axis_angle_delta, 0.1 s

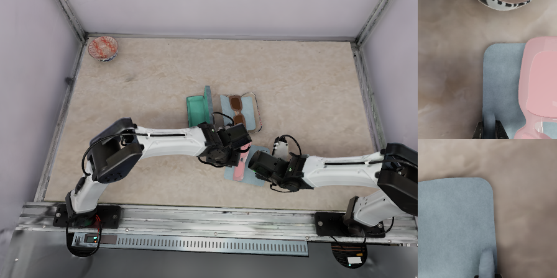R 175 -162 17, 45 10 -88, -20 -96 -21, 8. L 203 -36 17, 17 -25 -95, -19 -96 21, 8. Camera -149 7 932, 42 3 -91, 3 -100 -1

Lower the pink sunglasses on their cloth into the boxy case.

right position: 0.0 0.1 1.0; rotation: 0.99 0.15 -0.02 0.9; gripper: 0.0
left position: 0.0 -0.3 1.6; rotation: -0.97 0.25 0.01 1.4; gripper: 0.0
